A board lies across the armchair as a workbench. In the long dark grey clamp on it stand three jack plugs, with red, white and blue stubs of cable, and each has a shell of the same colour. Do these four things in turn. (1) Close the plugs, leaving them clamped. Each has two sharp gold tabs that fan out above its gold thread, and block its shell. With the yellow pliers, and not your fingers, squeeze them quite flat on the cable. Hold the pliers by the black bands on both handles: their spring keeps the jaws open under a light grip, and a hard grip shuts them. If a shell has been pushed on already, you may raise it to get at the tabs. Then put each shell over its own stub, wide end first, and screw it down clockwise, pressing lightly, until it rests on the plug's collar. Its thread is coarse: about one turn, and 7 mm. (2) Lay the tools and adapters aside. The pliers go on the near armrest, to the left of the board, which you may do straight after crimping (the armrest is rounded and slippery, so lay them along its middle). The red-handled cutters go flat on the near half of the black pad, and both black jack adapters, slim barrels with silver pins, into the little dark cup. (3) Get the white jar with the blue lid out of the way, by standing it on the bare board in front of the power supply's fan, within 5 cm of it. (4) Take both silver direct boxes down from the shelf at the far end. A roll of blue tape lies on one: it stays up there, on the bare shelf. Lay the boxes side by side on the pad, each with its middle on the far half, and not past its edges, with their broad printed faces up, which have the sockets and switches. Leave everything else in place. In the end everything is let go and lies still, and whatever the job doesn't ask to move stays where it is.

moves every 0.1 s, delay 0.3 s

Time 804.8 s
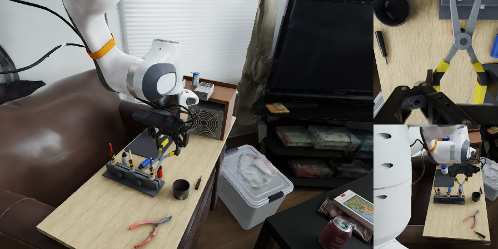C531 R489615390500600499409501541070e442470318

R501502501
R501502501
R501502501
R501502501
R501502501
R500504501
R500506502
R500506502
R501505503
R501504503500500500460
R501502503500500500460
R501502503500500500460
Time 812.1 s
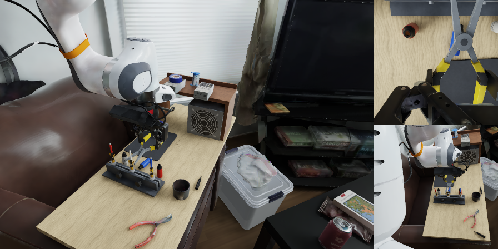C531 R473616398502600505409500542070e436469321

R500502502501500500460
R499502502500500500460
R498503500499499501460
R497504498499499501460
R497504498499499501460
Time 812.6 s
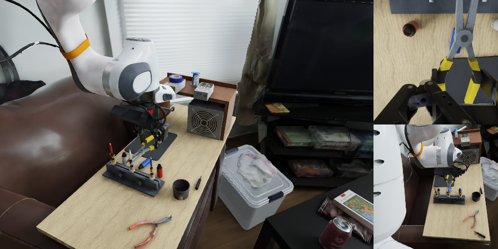C531 R473615399503600506410500543053e436469321

R498504498499499501460
R498504498
R498504498
R498504498
R498504498
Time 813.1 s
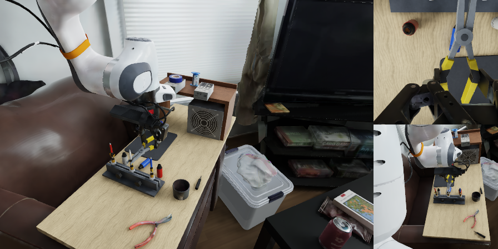C531 R473615399502600506409500542053e436469321

R498504498
R498503498
R498502499
R499501499
hold
hold
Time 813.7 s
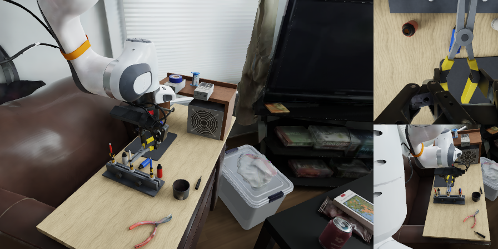C531 R473616398502600506409499542053e437469321

hold
hold
R500499501500500500517
R500499501500500500517
R500499501500501500517
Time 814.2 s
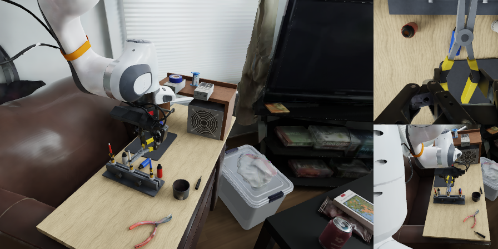C531 R473617398502600505409499542053e437469321

R502498503501501499511
R505495505
R506494505
R506495505
R506495505
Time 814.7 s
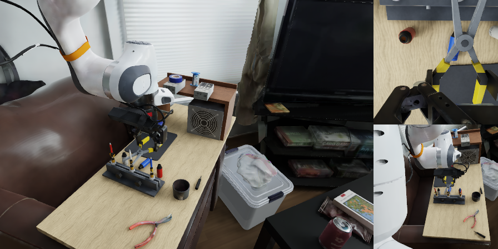C531 R471618397501600503409499541070e437470321

R504496504
R503497502
R500498501
hold
R499500515
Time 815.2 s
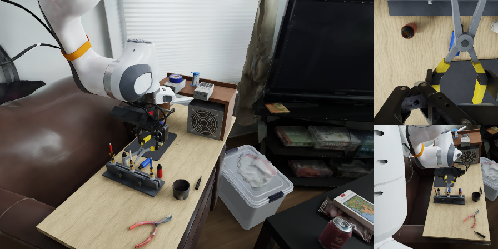C531 R473617398502600505409499542070e437469321

R499501529501499499500
R500502533
R487505532501499500500
R475508526501499500500
R468508522502499500500
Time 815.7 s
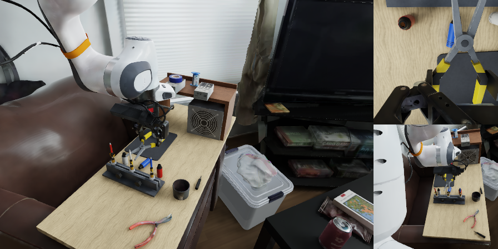C531 R473614404503600508409500542070e435470323

R475507516
R478506507
R482506498501500499500
R483506493
R486504492
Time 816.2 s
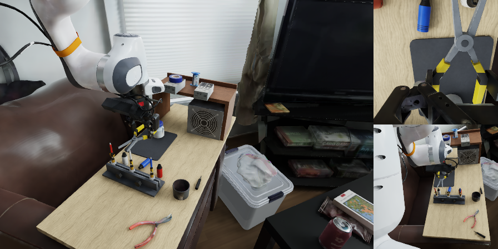C531 R463614412503599510409499541070e432471326

R489502489
R493500487
R495499486
R496499485
R496499485
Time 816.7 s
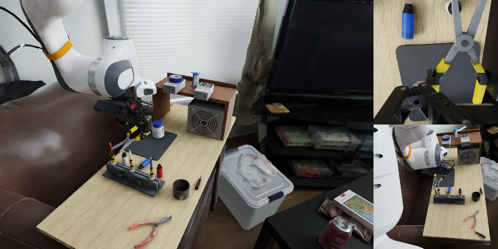C531 R458616411503599511409498542070e430470326

R496499485
R496499487
R497499490
R498499493
R499499494
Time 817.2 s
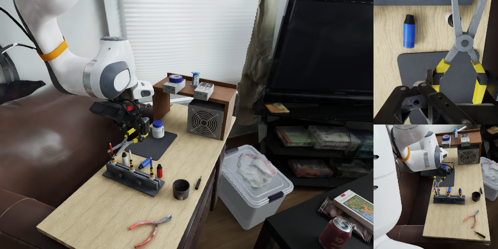C531 R456616408504599511409498542070e429469325

R499500495
R500500496
R500500497
hold
hold
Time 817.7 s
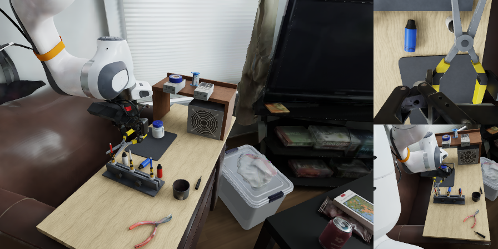C531 R456616406504599511409499542070e429468324

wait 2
R500503501
R500505501
R500505502
R500505502
R500505503501500500460
R500505503501500500460
R500505502500500500460
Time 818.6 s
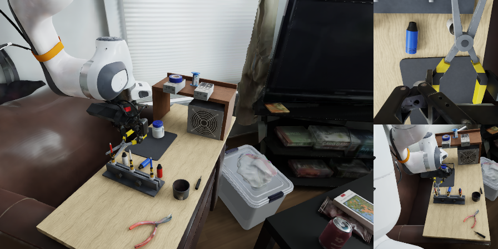C531 R456616406504599511409500541070e429468324

R499506500499500501460
R498507499499500501460
R498506499499500501460
R498506499499500501460
R498505499
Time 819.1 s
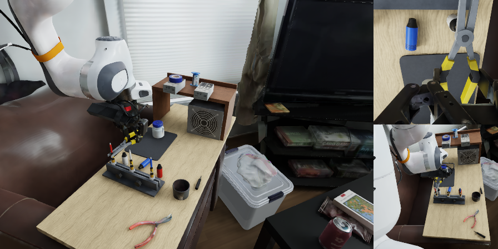C531 R456616406505599513409499541053e429468324

R498503499
R499501499
hold
hold
hold
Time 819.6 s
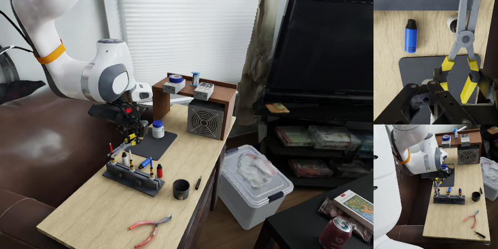C531 R456617406504599512409499542053e429469325

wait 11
R499499499500499500516
R499499499500500500516
R499499499500500500516
R501498501500500500511
R505496503
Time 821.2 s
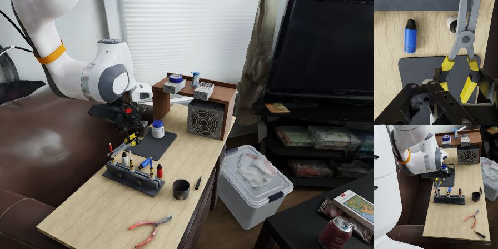C531 R456618406504599511409499541059e430469325

R506495504
R506496504
R505498503
R503499502
R502501502
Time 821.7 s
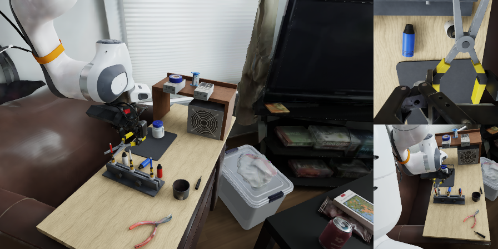C531 R455617406504599511409499541070e430469325

R502501502
R502501502
R506501515
R509502528
R493501529500494500500
R475502526500489500500
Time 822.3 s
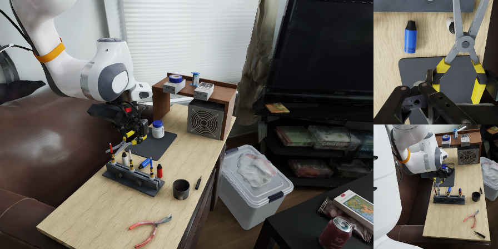C531 R456616406504599511409499541070e429469325

R458504519500485500500
R449504508500481500500
R448504499499478499500
R459504492499481499500
R463505482500480498500
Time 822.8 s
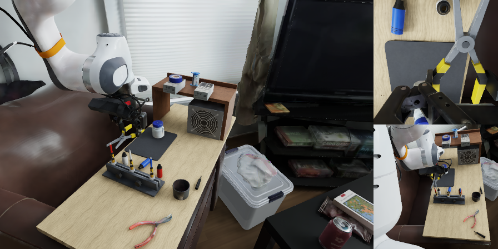C531 R449615415502599512405498530070e428470326

R465503475501479498500
R470502475502481498500
R468501471502481499500
R468501467502480499500
R470501468503481499500
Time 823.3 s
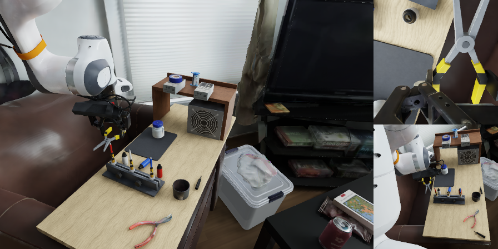C531 R434617410499599510400499505070e426469326

R469501466503481499500
R468502464503480499500
R469501467503481499500
R468501466503480500500
R466501465503479500500
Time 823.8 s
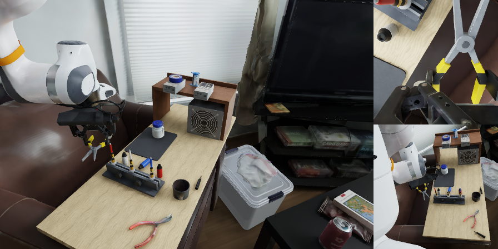C531 R423620400497600509402499482070e424466324

R469500468503481500500
R467500466504481500500
R466500466504480500500
R467500468503481500500
R465500467503480500500
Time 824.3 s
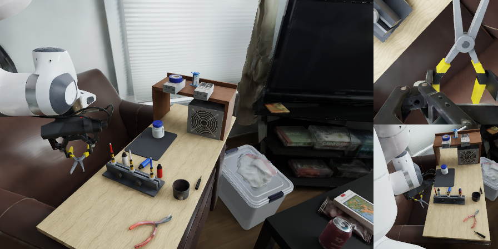C531 R413622388495600508409499459070e422464322

R464500467503479500500
R467500469503481500500
R466500467503480500500
R465501466503480501500
R467500469504481501500
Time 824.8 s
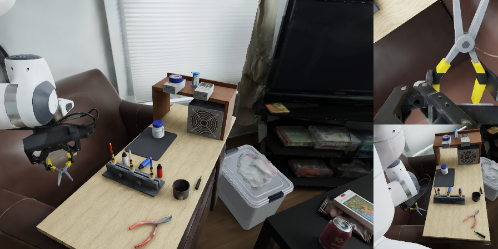C531 R401624376493600506421499438070e418463322

R466500467503480501500
R464500466503479501500
R466499468503481501500
R465503468503480502500
R465507467503477502500
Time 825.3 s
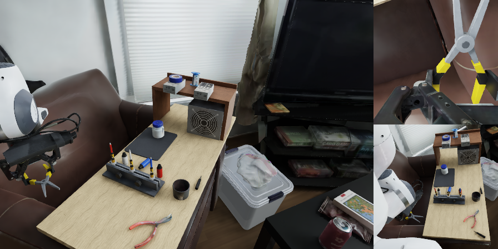C531 R390627365493600504439499421070e410463323

R472506473502481502500
R477516479502488503500
R483522485502494503500
R487527488501497503500
R490523490501498503500
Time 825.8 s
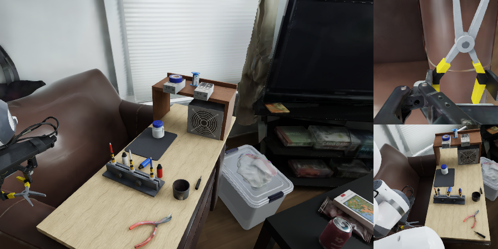C531 R380629355493600503458500409070e399464325

R492522495501499503500
R494520500502499503500
R495518501502500502500
R494517501
R493515500
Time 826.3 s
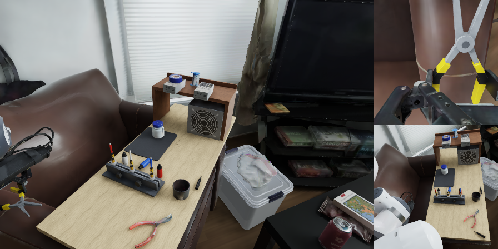C531 R378636352492600503461500408070e392470330

R493514500502500503500
R494513500502500503500
R495513500502500503500
R495510500
R494507499
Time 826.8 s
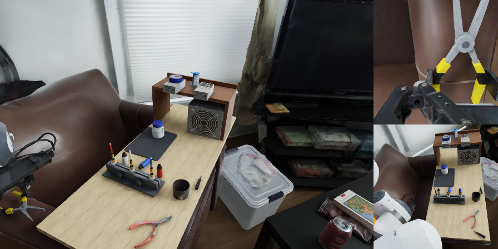C531 R378641352492600503461500408070e389475334

R494505499
R494503499
R494502499
R494501500
R495502499
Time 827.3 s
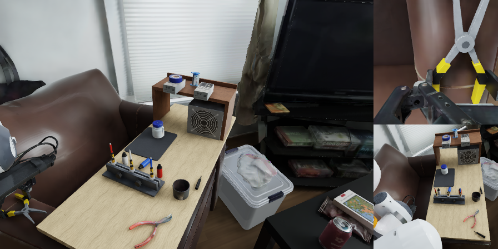C531 R378643352492600503461500408070e388477337

R497501498
R499501498
hold
hold
hold
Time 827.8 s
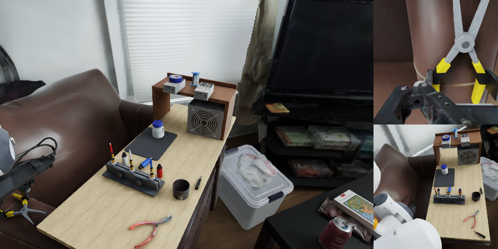C531 R377644352490599505462500408070e387479337

hold
hold
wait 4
R499500500
R499502500
R499502500500500500519
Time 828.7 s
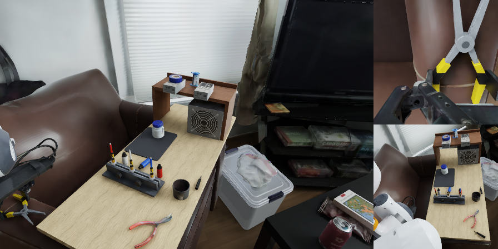C531 R377644352490599505461500408070e387479338

R499502500500500500519
R499502500500500500517
R500502500500500500508
R500502500
R500502500
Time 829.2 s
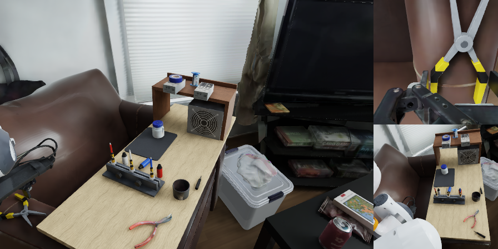C531 R377644352490599505461500408089e387479338

R500502500
R500502500
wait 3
R500478501
R500455501
R500433500
R502416497
R508429496499499498460
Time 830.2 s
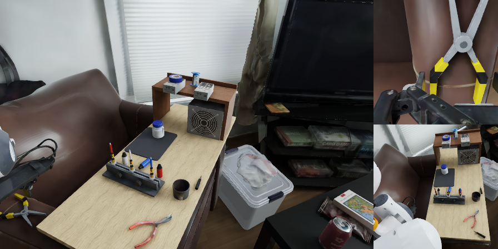C531 R376642353489599506460501408089e390476334

R525434503500503496460e564444423
R537441509500506495460
R545457517499511495468e548470440
R553469524498515494478e540481455
R558479529497517494487e532488468
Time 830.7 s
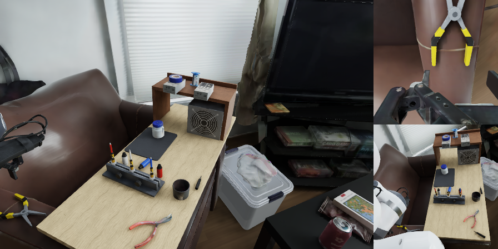C531 R373622355486599505458499409067e406460319

R561487532497518494500
R556494533497517495500
R547498530497515496500
R542501529496515497500
R541502529496516498500
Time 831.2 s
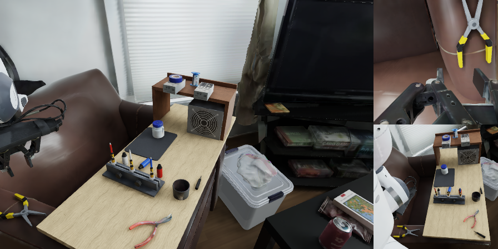C531 R389614366490599507439499421045e418455309

R541503529495517498500
R542504529495517499500
R543504528495518499500
R542504527496517499500
R544503524496518499500
